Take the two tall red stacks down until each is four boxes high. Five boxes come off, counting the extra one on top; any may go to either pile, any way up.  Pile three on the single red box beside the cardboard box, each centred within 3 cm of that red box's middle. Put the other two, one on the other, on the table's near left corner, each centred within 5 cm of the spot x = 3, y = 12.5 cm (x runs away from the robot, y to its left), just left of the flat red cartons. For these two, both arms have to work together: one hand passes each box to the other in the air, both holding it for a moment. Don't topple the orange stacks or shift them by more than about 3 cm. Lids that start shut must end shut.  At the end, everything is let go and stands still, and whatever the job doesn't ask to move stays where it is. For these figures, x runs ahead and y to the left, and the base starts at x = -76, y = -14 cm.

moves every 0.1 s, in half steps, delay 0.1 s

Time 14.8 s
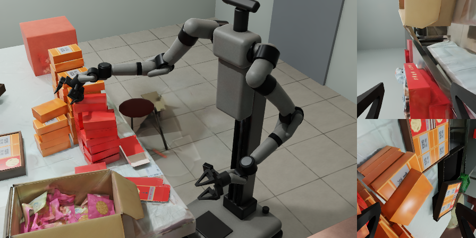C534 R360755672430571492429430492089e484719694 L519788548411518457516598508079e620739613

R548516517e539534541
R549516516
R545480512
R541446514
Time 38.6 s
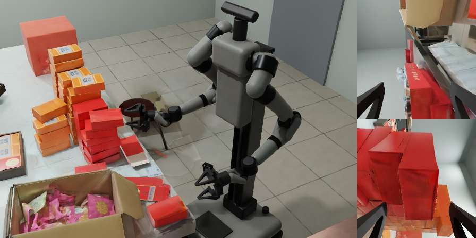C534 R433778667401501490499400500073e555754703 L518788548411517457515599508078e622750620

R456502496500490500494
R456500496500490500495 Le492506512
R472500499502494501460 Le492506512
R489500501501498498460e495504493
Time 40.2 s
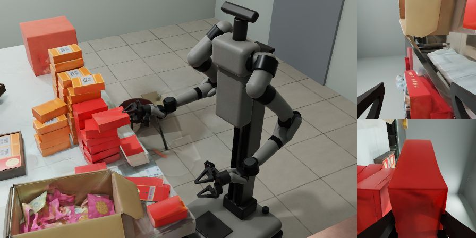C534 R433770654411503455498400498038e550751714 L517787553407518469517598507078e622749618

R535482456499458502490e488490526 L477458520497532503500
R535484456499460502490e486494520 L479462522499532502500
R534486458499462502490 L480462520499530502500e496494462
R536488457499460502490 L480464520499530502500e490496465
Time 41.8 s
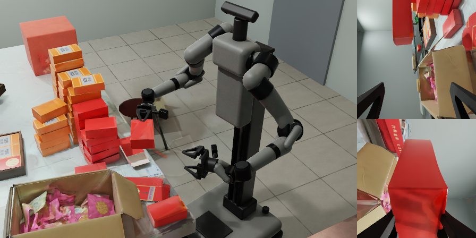C534 R461760620500502400500400498038e519744721 L505764571411512544512599496078e613741589

R535484459497460500490e452508446 L484474513507516511500
R530482455497460500490 L485472511504516511500
R519486472497476500490 L490482505502510507500
R512480476496480502490e476506461 L492482506502508507500
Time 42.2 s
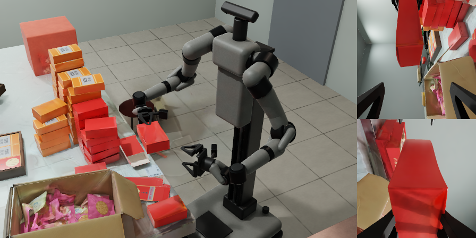C534 R468759613527502404500400498038e509744713 L503761573416507554507600497078e607743588

R519486477497476500490e478506455 L492484509505510507500e473508501
R519490472497476500490 L491482511505512507500e469510500
R510488479497486500490 L492486503503506505500
R511488484496488499490 L493488499500504506500
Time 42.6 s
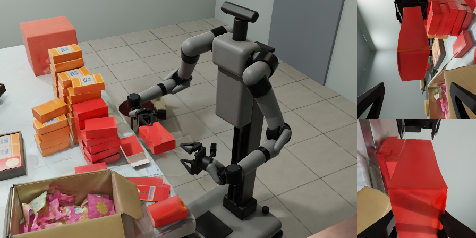C534 R471758609540502408501400498038e504744706 L502759576420503559504600499078e602744588

R513494488498486499490 L496490502500504506500
R516492485497486497490 L495488503502506504500
R512490486496488499490 L495486503502506504500
R513492488497488500490 L496486502502506504500
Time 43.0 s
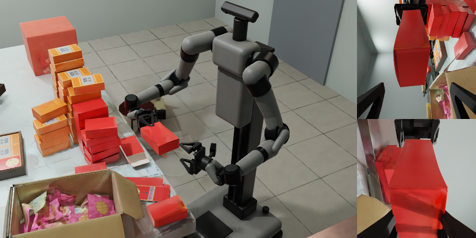C534 R473756606548502412501400499038e501743702 L502758576421503562503600499078e600744587

R515492486498486499490 L496488505503506505500
R513492488497488497490 L496492505503504505500
R506492492497494497490 L496492502
R504494495 L497494500
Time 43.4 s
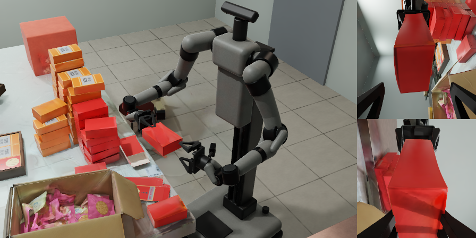C534 R475756604554502416502400499038e499742698 L501757576423501564501600500078e599744586

R504498498 L497494500
R504496498 L499494502
R504496498 L499494502
R504496498 L499496502
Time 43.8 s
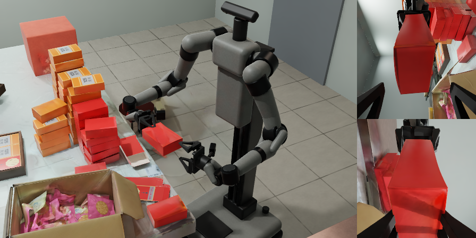C534 R475756604554502416501400499038e498742698 L501757576423500564501600500078e598744586

hold
hold
hold
hold
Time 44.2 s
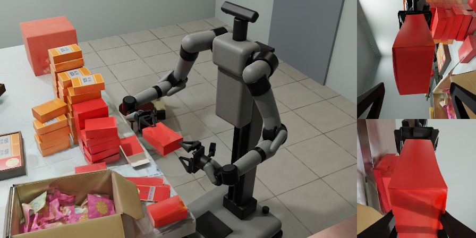C534 R475755604554501416501400499038e498742698 L501757576423500564500600501078e598744586

hold
L487500510500502500500
L475498520500504500500
L467496527498504499492
L468498522498504499492
L466500521498504499491
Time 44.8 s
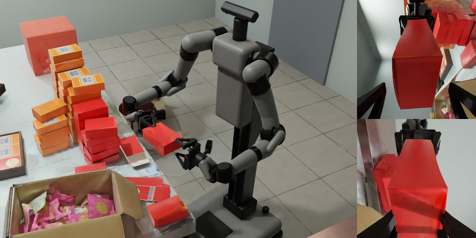C534 R475755604554501416501400499038e498742698 L496755582426499568500600501070e595744586

L466500521
L478504513498500499460
L492504501498500499460
L498504496498498499460
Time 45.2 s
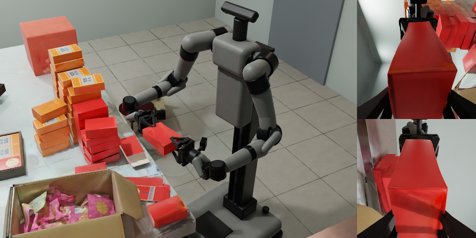C534 R475755604554500416500400500038e498742698 L492755585427499569500600501045e593744586

R502506501 L498502496498498499462
R502506501 L500502497500498500462
R500506500 L498502496500498500462
R500504500 L500504497
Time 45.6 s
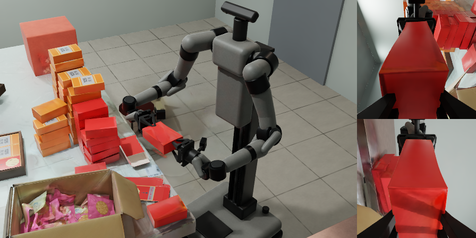C534 R475754604554500416500400500038e498742698 L492755585427500569500600501038e592744586

L500504497
hold
R500504500
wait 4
R500502500500500500540
R500502500499500502540
R500502500500500500538
R497502500500500500517 L503502503
L503502503
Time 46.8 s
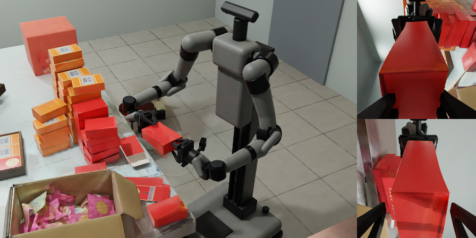C534 R475755604555501416501400500078e498742698 L492755585427500568500600501038e592744586

hold
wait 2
R483502523500516500500
R467502545500530500500
R459512560506538500500 L502520494497486495490
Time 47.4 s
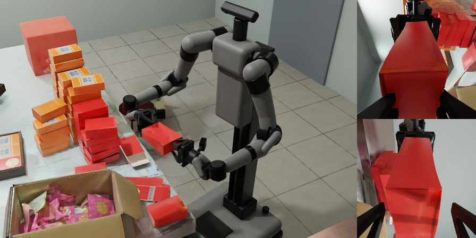C534 R473753606549499413501400501079e500742701 L492755584427500568500600501038e593744587

R460520558508538497500 L505536488495470490490
R460518555511536496500 L510548485496462486490
R457520553512536495500 L512556489497462485490
R459518551512534495500e551506541 L510548488496464486490
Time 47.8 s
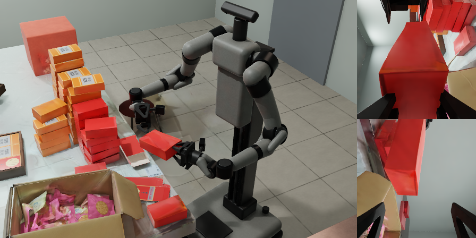C534 R463755618524504403500400496079e509743715 L492761582415508552507600497038e601747592

R459520551512536495500e554508536 L509544487496464489490
R456516552511538496500 L509544487496462489490
R459516551511536496500 L509548487496462489490
R457518553512536495500 L508548488498462490490
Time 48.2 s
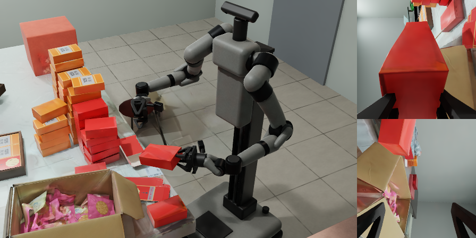C534 R454757628498512401496401489079e519743722 L494770578405517528517598497038e609751605

R457516550511536493500 L507546485497460492490
R457516550511536493500 L506544484497460495490
R456514552510536495500 L507544485498460496490
R456514552510536495500 L507542485498460499490
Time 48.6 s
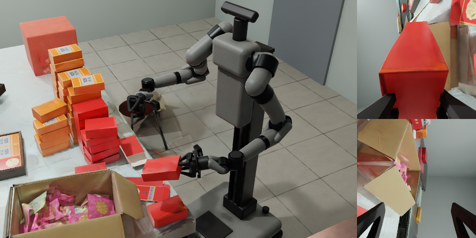C534 R444760639474520406490402482079e528744725 L496781573403525500525597499038e611754620

R456514552510538495500 L506536487497460503490
R455512553510538495500 L506538484497458503490
R456512555510536495500 L506540484500458503490e484504547
R455514553511536496500 L506542484500460503490e482502537
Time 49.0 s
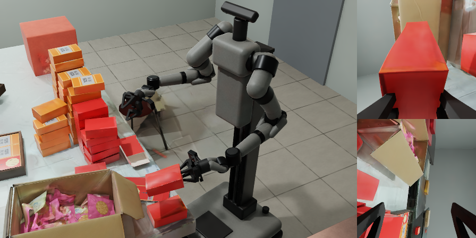C534 R434762651449528419481404479079e537746723 L498790570409525468525597506038e608755634

R453514552512538495500e530524465 L509544484496460502490
R447514547514538493500e522528456 L506550484496466502490
R441510542511540493500 L502556491499474504490
R435500524509538492500 L502564494499486502490e474508481
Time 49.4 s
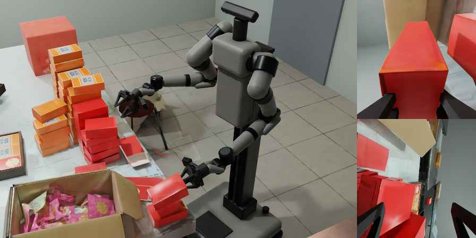C534 R424766662431538439470408476079e540750717 L501803567419526448524596512038e603755639

R437502509509536489500 L494556495497496503490e480510462
R436502495509532487506 L489522491496500505490
R434500488509530484506 L492498491
R439498479507526485506 L495488493
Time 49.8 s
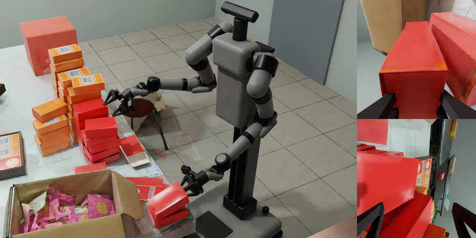C534 R413767663423548458458412478082e536753710 L500812568420527447524596513038e599756636

R447496479505520488500 L497490495
R458500485503516490500 L497490495
R475502492502510494500 L497490495
R482502490501508496500 L497492495e506502487
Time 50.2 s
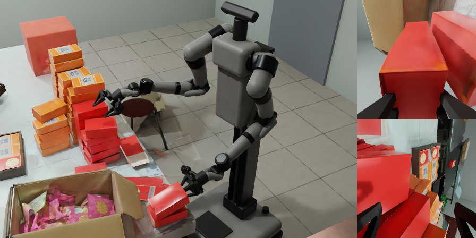C534 R403765660422554470449416481086e527754703 L500811568420526446523597512038e599756636

R481506492502510494500 L498494496e509502487
R482510490502508491500
R482498490501506496500
R484500494501506496500
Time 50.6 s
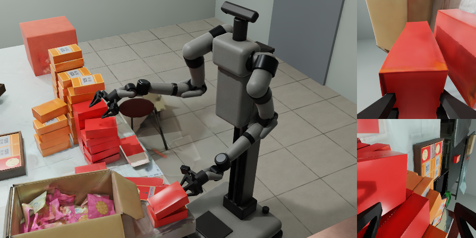C534 R399766658422557475445418482086e523753700 L500810567420525446522597511038e600756635

R488506492501506493500
R487506494502506494500
R488504492501506496500
R494504495
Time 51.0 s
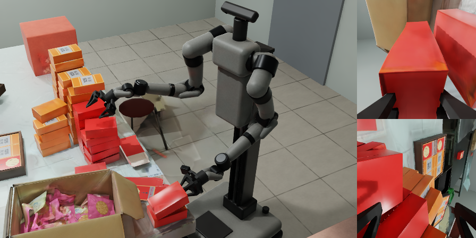C534 R397766658423560479442420483086e520753698 L500810567420525446522597511038e600756634

R498504496
R500506497
R501506498
R503506497
R503506497
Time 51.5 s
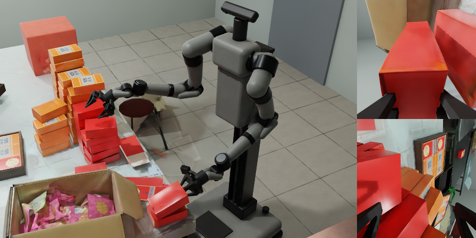C534 R396765658423560480442420484086e519753697 L500810567420525446522597512038e600756634

R501504496
hold
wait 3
R477506496501500496500 L496516505500504500490
R455508491501500493500 L491528508
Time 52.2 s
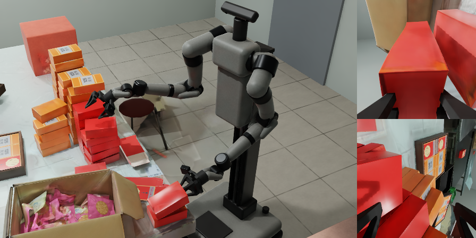C534 R396766657424561480441421484086e517752696 L500810567420524446522597511038e600756634

R442502485501498493500 L490538512503508500490
R441496483502498494500 L488538514503508500490
R442500482502498491500 L491518508502506501522
R443500480502498491500 L494500500500502500522
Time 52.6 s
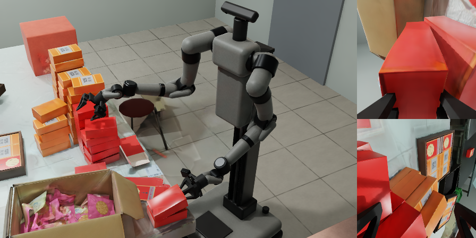C534 R383769655428567483435426483086e505747692 L499816568418524449522597511039e598757631

R442500482502498491500 L493504499509502484532
R442500482501496493500 L490514499516502469516
R453516484500498494500 L488516505518502463520
R465530489 L493520505518502460513
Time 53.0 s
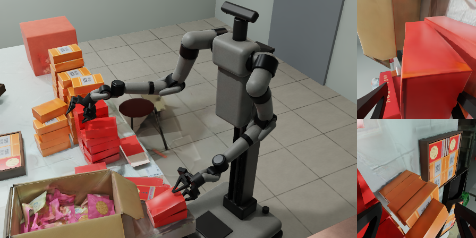C534 R374771653433572483430431482086e495741688 L496815566421537451533593517072e598757631

R482546490 L508520509516502466514
R494556498 L522518514512500474508
R516536500 L539520522507500482505e537496503
R533512499e526524525 L546520532504502493500e549492505
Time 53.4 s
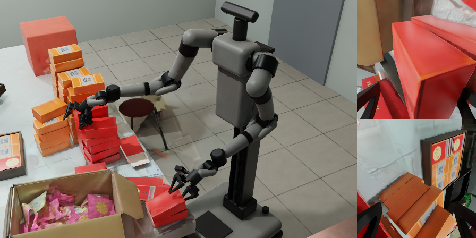C534 R371779652433572484430431482086e491738685 L496814567429554455549584524088e601756632

R541502504e534530531 L556510527502502494500
R544514514 L559498524
R543514518 L554478514
R543514518 L552472513502500494500
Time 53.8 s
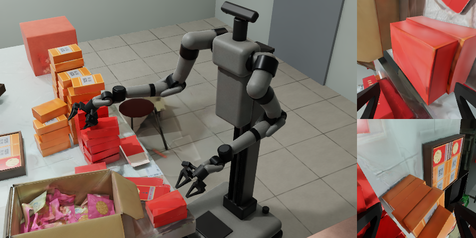C534 R378778651432571482432429481086e497743689 L504811571429555455549584524088e610754634

R536490520 L547464503501502498500e564478486
R527466518 L545464496500502503500e564476471
R525452516499502502500 L539472476496504507500
R527446515499500507500 L530476462494506516500
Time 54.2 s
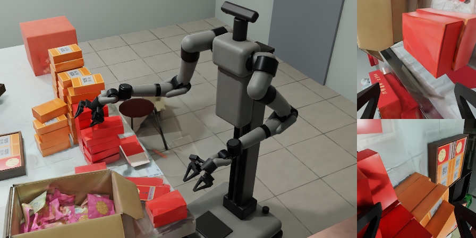C534 R385775653433572482430431481086e504747693 L512801570427551455546586523088e621750632

R541464517494502519500 L522478453490506521495
R556488521492504528500 L517480452492506522495e517492449
R566508525491504532500 L516484448492508522493e514492441
R566508525493504533500 L515478439489508522500
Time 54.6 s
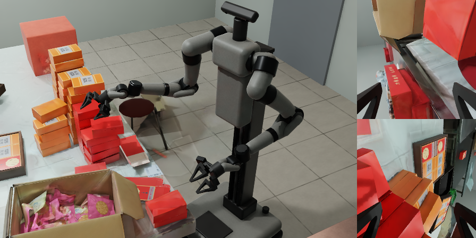C534 R394766655421557479445418486086e517752698 L516793559417533455529594515083e625748624

R564506526493504533500 L515478442489508522495
R563498519491504535500 L514478446490508523500
R565502516491502535500 L510492467495504512500
R566504515493502533500e574504521 L503504490
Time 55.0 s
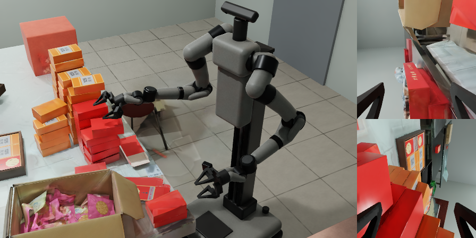C534 R406765659408534479467406492086e533755701 L519788547412516456515599507078e625748617

R567504517492502530500 L500510503
R566504515494502529500 L502512504
R564508518496504523500 L503512505e494508516
R566512515496502517500 L503514505e493510518
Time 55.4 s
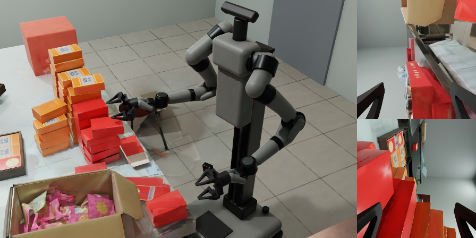C534 R418765661403515479485401496086e545755704 L518787548411516456514599507078e624748616

R565512516495502515496 L503510500
R565514516498502512500 L503510500
R562520514497502510493 L502508501
R559524514497502510500 L502506501
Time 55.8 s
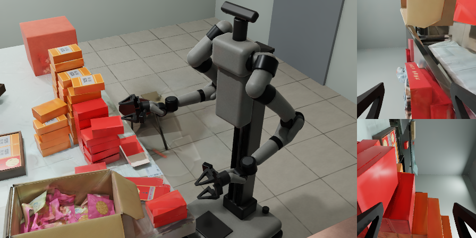C534 R432767664402504480496400499081e556753705 L518788548411517457515599508078e623748617

R539544510499502507500 L502506501
R518560507 L500504500e493508515
R505564504 Le490510515
R500542497
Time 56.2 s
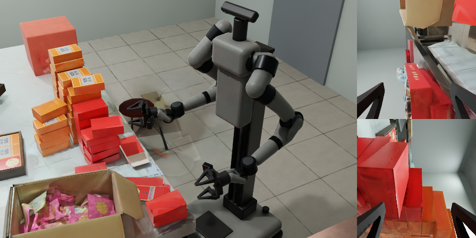C534 R437777666402502482498400498078e560752705 L518788548411517457515599507078e623749618

R498532496
R500518497
R500518497
R500518497
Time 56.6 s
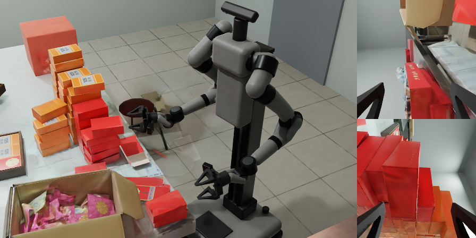C534 R437783666402501482499400497078e558753703 L518788548411517457515599508078e622749619

R500520497
R501516498 Le491508513
R500514497e501506483 Le491508513
R500514497e501506480
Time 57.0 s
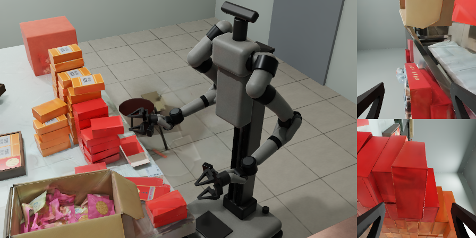C534 R437786666402501482499400498078e557754702 L518788548411517457515599507078e622750620

R497514503
R496508507
R498502506
R499498504
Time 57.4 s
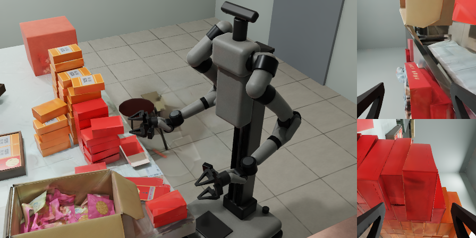C534 R437789665402502481498400499078e557754700 L518788548411517457515599508078e621750621

R499498504
R498498506
R497498503
hold
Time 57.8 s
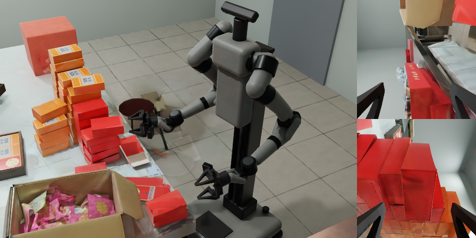C534 R437789665402501481499400499078e556754700 L518788548411517457515599508078e621750621

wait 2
R482500500500496500500
R464500499500492500496
R452498501500490500492
R454500498498488499493
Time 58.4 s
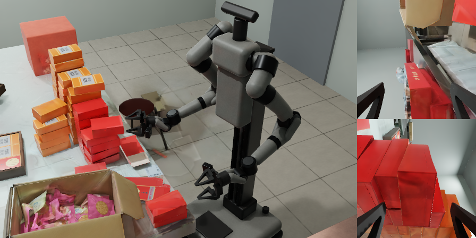C534 R433788665402500478500400499075e553755700 L518788548411517457515599508078e621750621

R456502499500490497494
R454502498501490498500e461506493
R470502498500494500460e477506490
R489502501500500500460
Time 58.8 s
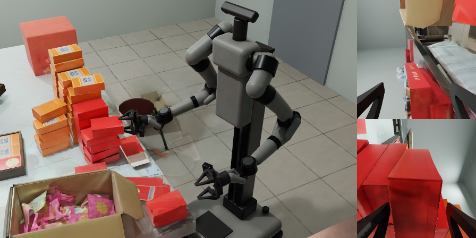C534 R424788665404500471500400499059e545756701 L518788548411517457515599508078e621750621

R500504497498500499460
R503506497500500497460
R503506497500500497460
R503506497500500497460
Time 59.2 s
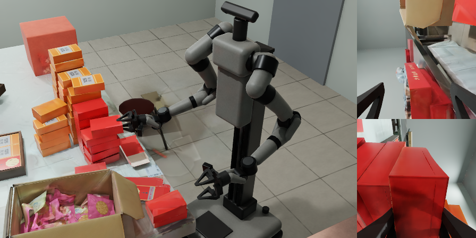C534 R423787665404500471500400499042e544756701 L518788548411517457515599508078e621750621

R509482489
R514460480
R507452464500500497490
R495462454503500497490
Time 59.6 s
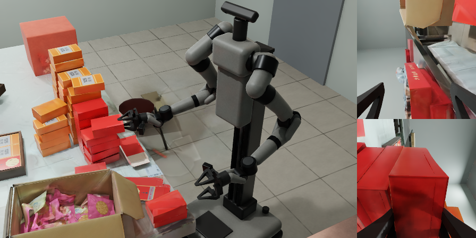C534 R425784663404504471497400499042e547756701 L518788548411517457515599508078e621750621

R485470440502500494490
R479472438502500494490
R477472438502500494490
R477472438502502494490
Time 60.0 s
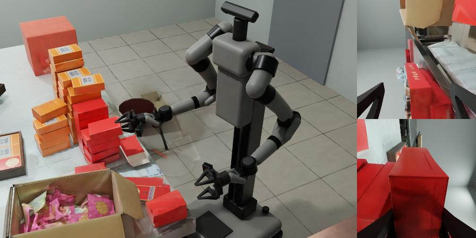C534 R423781652405511470489401496042e546756697 L518788548411517457515599508078e621750621

R477472438501502493490
R478472436501500493490
R475474440502502494490
R475476440502502494490
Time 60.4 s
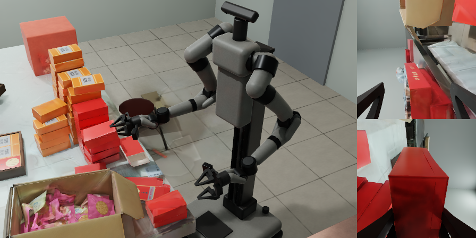C534 R420779639406519471482402494042e542757691 L518788548411517457515599508078e621750621

R473490440502500494490
R471506444504500493490
R470522458
R471536470500502497490
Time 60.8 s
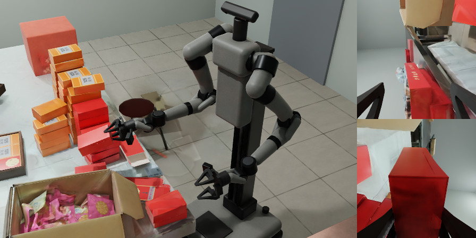C534 R414780627408526471475404492042e535757683 L518788548411517457515599508078e621750621

R473546485
R471546494
R470546498499502502490
R470544495
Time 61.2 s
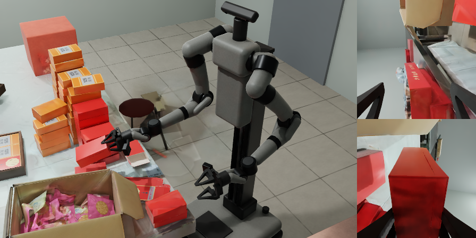C534 R411793625408529473473404490042e529756678 L518788548411517457515599508078e621750621

R474538491
R475530495499500502490
R477520496
R481502497
